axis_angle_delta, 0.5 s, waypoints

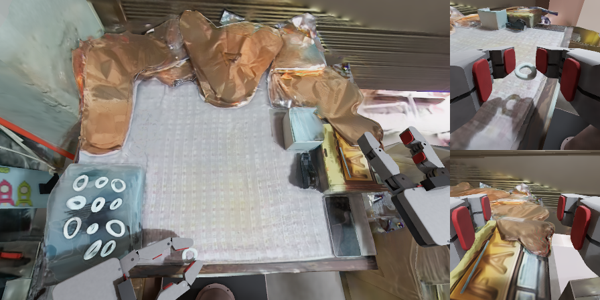R 544 -459 148, 98 11 -19, 11 -99 -3, 106. L 277 49 65, 40 -86 -32, -91 -41 -4, 31. Camera 329 0 623, 36 -6 -93, -4 -100 5

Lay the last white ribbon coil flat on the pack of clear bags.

right position: 0.1 -0.1 0.2; rotation: 0.75 0.49 0.44 0.5; gripper: 10.6
left position: 1.2 18.0 0.3; rotation: 0.22 -0.15 0.96 12.5; gripper: 3.0
